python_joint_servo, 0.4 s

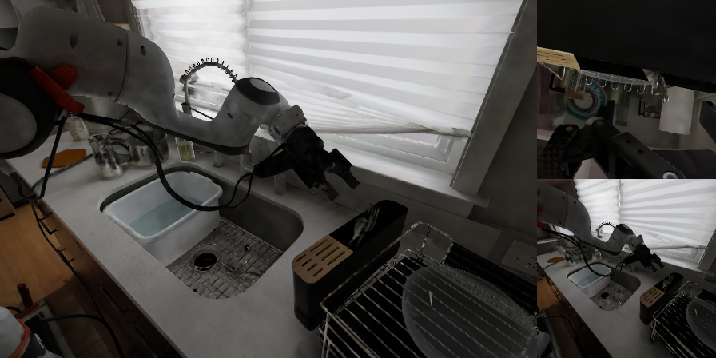R joints -26 23 14 -92 -71 102 103, 610 -377 237, -15 -88 -45, 98 -10 -14, 74. Camera 156 -567 560, 63 57 -52, 66 -75 -2
arm.servo_j([-0.446, 0.403, 0.243, -1.601, -1.244, 1.779, 1.790])
arm.gripper.move(0.074)

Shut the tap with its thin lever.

arm.servo_j([-0.483, 0.216, 0.293, -1.803, -1.127, 2.029, 1.544])
